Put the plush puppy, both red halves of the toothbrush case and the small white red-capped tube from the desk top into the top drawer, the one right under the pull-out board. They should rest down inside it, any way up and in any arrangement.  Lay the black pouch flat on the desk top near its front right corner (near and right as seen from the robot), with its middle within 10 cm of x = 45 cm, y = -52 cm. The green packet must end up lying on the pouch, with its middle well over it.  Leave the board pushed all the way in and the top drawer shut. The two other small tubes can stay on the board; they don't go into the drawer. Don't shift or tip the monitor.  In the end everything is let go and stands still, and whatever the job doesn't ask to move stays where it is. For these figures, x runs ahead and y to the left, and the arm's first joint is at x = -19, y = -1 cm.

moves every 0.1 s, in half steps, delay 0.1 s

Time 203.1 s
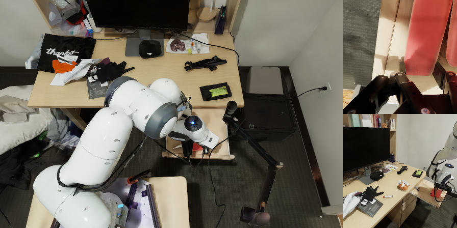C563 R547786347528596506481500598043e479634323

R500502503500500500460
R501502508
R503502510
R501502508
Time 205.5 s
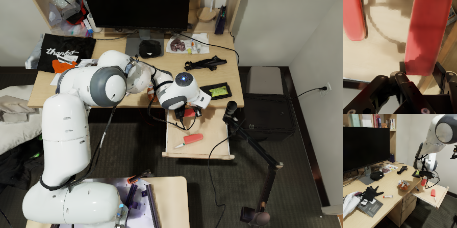C563 R536763390527596509475497597043e443630337

R503502555494502498490
R502502560494502495490
R504502564494502495490
R501500574492502497490
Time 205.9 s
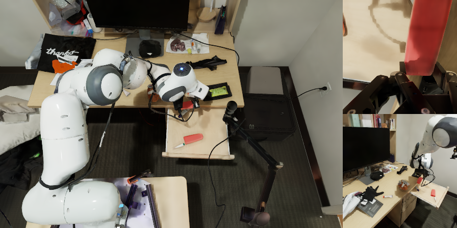C563 R533761401527596510474497597043e440633339

R504504558492502497490
R506506562494504495490
R506508565494504495490
R505508576494504495490
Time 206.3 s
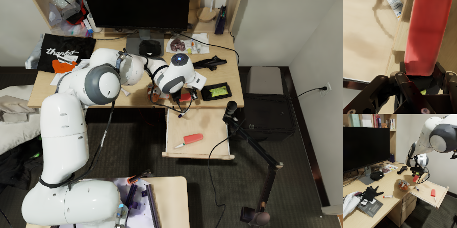C563 R531759412526596510473497596043e438637341

R508510559494504495490
R509514564494504495490
R509516567494504495490
R510518573494506495490
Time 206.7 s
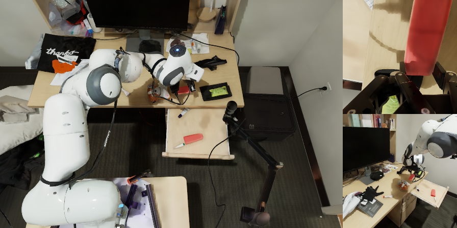C563 R528758424526596511472497596043e438643342

R513518562494506495490
R517526553494506495490
R523532543494506495490
R526534535494506495490
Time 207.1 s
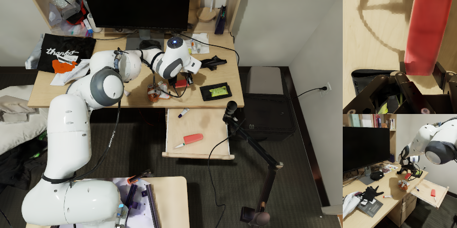C563 R526759434526596511472497596043e439649344

R529538522494506495490
R529540512494506495490
R529540502494506495490
R527538498494506495490
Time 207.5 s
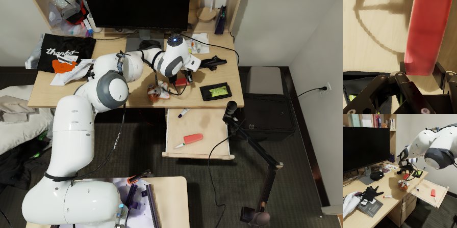C563 R527762437526596510472497596043e442654345

R525536494495506496490
R524534495495506496490
R522532494495506496490
R522526494495506496490
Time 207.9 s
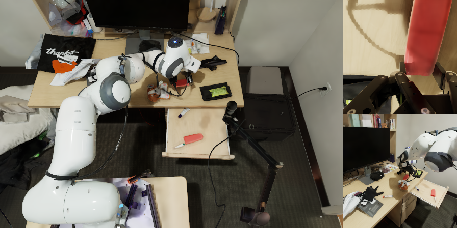C563 R527766438526596509472498596043e443658345

R520520493497506498490
R519516492497506498490
R519514492497506498490
R519512492497506498490
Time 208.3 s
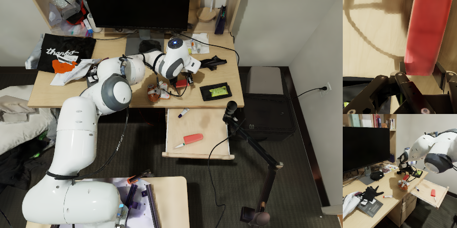C563 R527766438527596509472498596043e444660345

R519514492497506498490
R516512492497506498490
R511510496
R503506500
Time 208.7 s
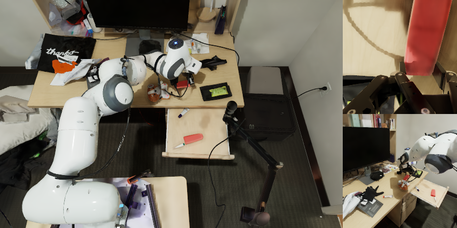C563 R530768437528596507475500597043e445661345

hold
R496500502
R497498500
hold
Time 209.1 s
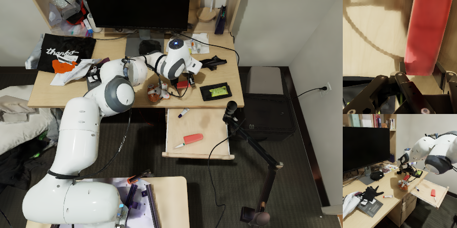C563 R530768437528596507475500597043e445662345

hold
hold
R500498497500500500521
R498498499500500500521
R498498499500500500521
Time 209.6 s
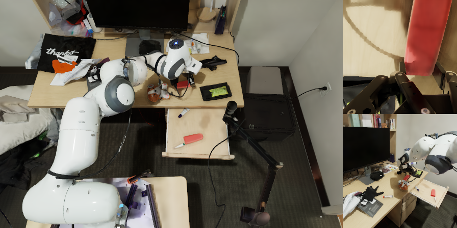C563 R530768437528596507475500597047e445662345

R498498499500500500514
hold
hold
hold
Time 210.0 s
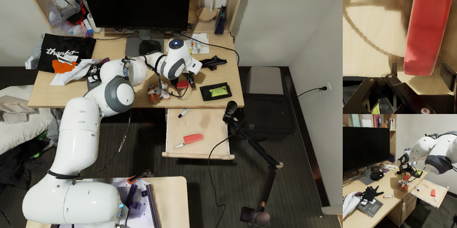C563 R530768437528596507475500597064e445661345

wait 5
R492474494
R483450489
R481446475
R482450458
R487470428
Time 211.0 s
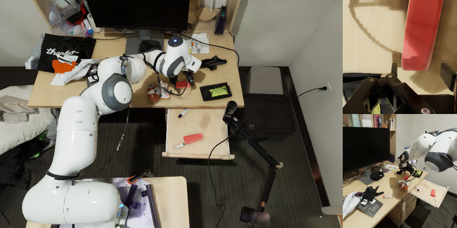C563 R528764437528596508476499597064e443657345

R494488405
R498500393
R495506388
R492506388
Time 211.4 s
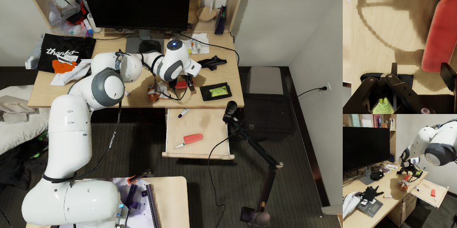C563 R528762426528596505476502597064e439649344

R488504390
R488502390
R488500390
R490498392
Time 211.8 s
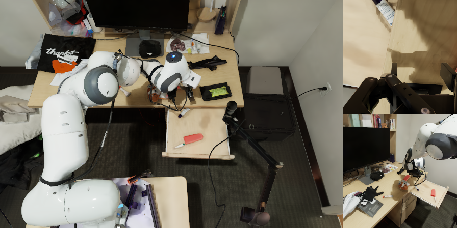C563 R527765411528596505476502597064e436641342

R492496391
R495496391
R497496392
R501498393
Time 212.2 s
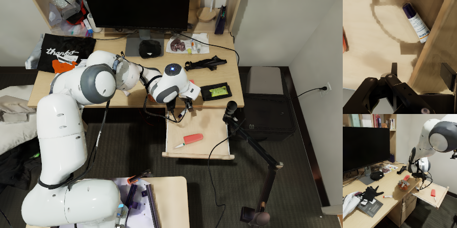C563 R525768394528596505475502597064e436634339

R504500392
R508500393
R510502394
R513504394
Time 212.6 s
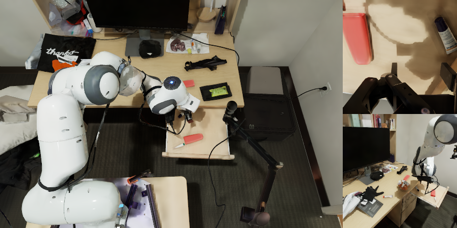C563 R525770380527596505475502597064e440628337

R514504400
R515500421
R517498432
R518496441
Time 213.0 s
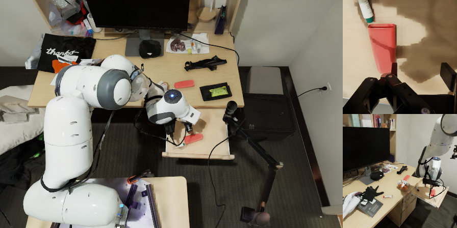C563 R525773369526596506474501597064e449625333

R517498445
R518498446
R519496449
R518496453
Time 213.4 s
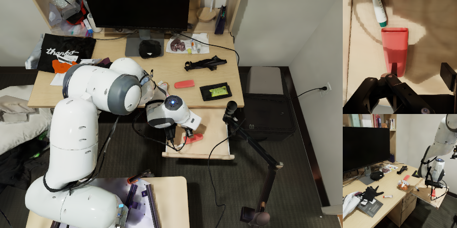C563 R525774364526596507474500597064e454623331

R517494458
R517496458
R517496458
R517496458499504494500
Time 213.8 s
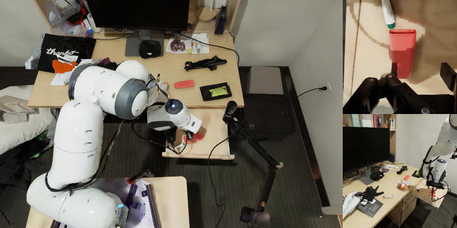C563 R525775361526596508474499596064e459623329

R516494462498504496500
R515494467498504496500
R513492472499502494500
R512492474499502494500
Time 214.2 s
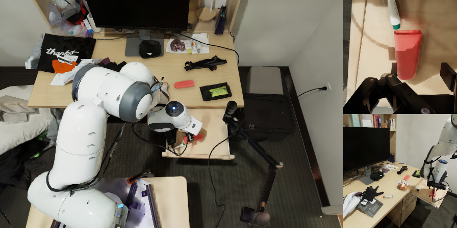C563 R526775360526596508474499597064e461622327

R515492474499502494500e505496496
R516492472496504495500e501498498
R515494481
R510496490
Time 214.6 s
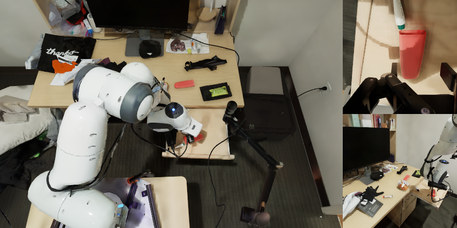C563 R527775358527596508474499597064e462622327

R506500489
R502500494
hold
hold
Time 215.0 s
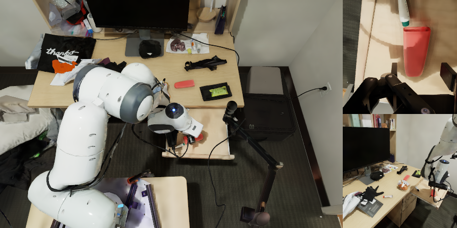C563 R528774356528596507475500597064e462622327

hold
hold
hold
hold
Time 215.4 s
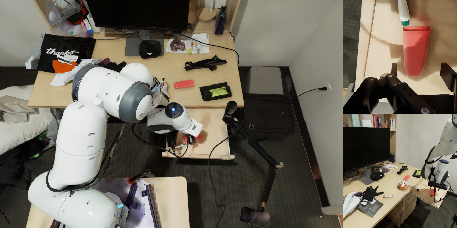C563 R527774356528596507475501597064e462622327

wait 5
R504522501
R509538502502498501500
R512550504e551540499
R516546505
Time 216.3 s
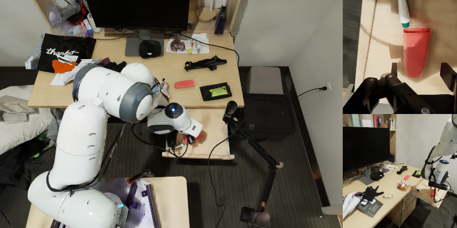C563 R527776356527596507475500597064e463623327

R521544509
R522540514502496497500
R521538516502494497500
R519538515502494497500
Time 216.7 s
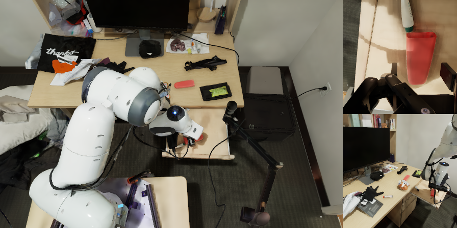C563 R528780355527596507475500597064e467626327

R520536513
R519534512e525538507
R519534512
R516530512
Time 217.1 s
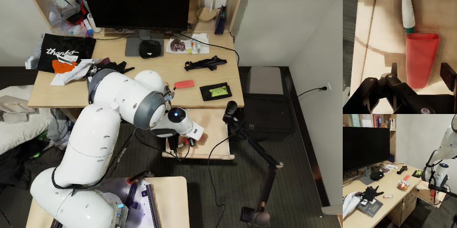C563 R529783356527596507473500596064e470629326

R513526512
R513520512
R510516513
R510514513
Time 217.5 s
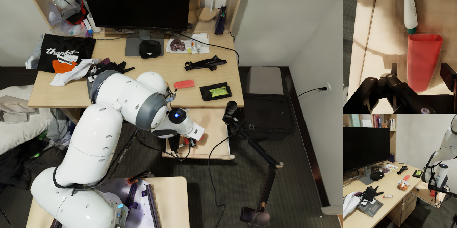C563 R529785356527596507472501596064e471630327

R510514510
R508514509
R508510503
R506506502
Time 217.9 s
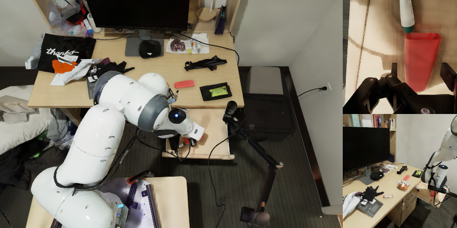C563 R530786357528596508473499596064e473632327

hold
hold
R497496500
R497496500
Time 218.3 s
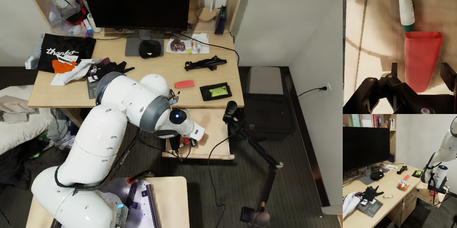C563 R531787357528596508474499596064e473633327

R498496499
R498496499
R498496499
R498496499
R498496499
R498496499
R497496498
R497496498
R497496498
R497496498
R497496498
R497496498
R497498498
R498498496
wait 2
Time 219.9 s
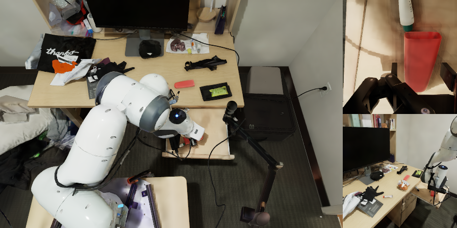C563 R531787357528596509473499596064e473632327

hold
hold
hold
R502500501500500500460
R502500501500500500460
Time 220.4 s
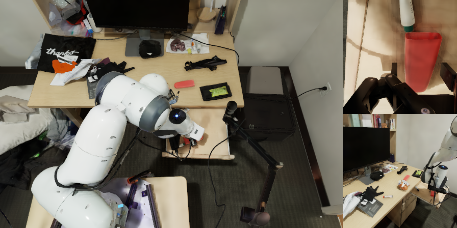C563 R531787357528596508473499596061e473632327

R502500501500500500460
R502500501500500500460
R500502500499500502460
R500502500499500502461
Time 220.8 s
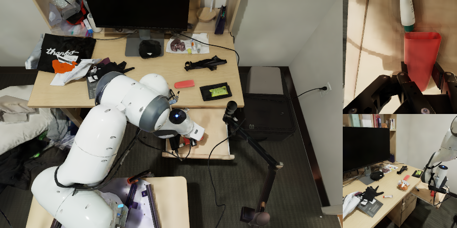C563 R531786357528596508473500596039e473632327

R499502502499500502461
R496502502499500502461
R496504502
R499502502
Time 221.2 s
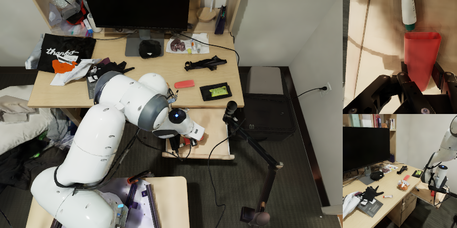C563 R531786357528596508472501596039e472632327

R499502502
hold
R509474512
R517444521
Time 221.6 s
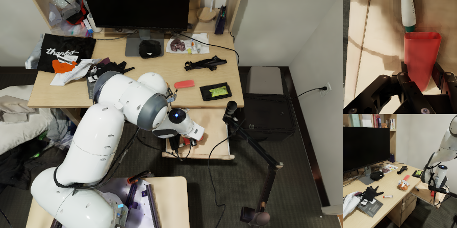C563 R531786357528596507472501596039e469631328

R509424557
R497412590503502500490
R482422607
R474440603
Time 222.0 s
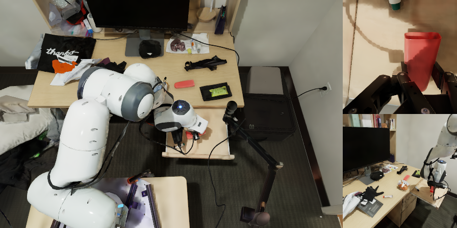C563 R533776364527596508473500596039e460627331

R477458590500504497490
R487470580
R495476579
R499482580495502496490
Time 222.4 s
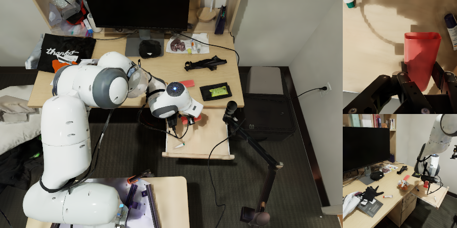C563 R526766382526596509474497597039e443625334

R501488584494502495490
R500492586494500495490
R501496588495500494490
R501502591495500494490
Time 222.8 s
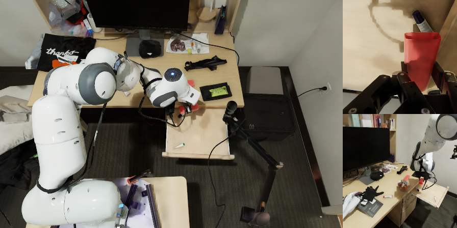C563 R523762393525596509475497597039e437626336

R502506587495500494490
R505510579493500492490
R509514564493500492490
R512524550493500492490
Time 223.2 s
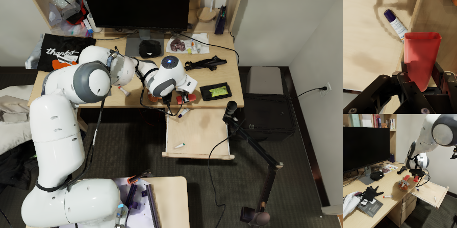C563 R520759407525596509475497597039e433631338

R515532539495500494490
R518532526495500494490
R521538516495498494490
R522540507495498494490
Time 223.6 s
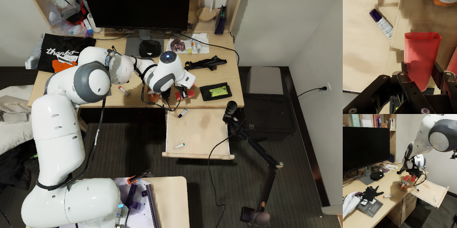C563 R519760412526596509475498597039e432634340

R522542504495500494490
R522542504496500495490
R522542504
R521540506
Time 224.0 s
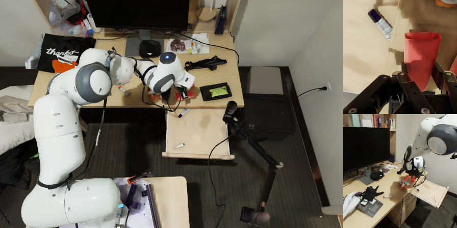C563 R519763412526596507475499597039e431637341

R521538506
R520534507
R517530508
R515526507
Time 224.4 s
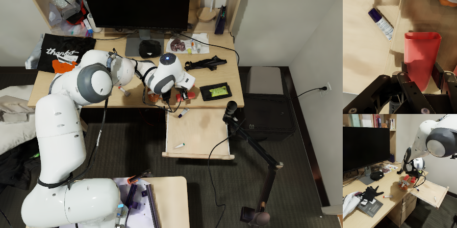C563 R520765412527596507475500597039e432639342

R515524507
R514524505
R514522505
R512516504
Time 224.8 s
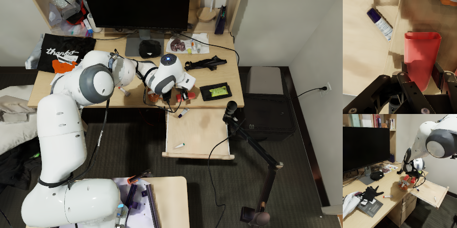C563 R521767412526596506475500597039e433640342

R509508504
R504500505
hold
hold
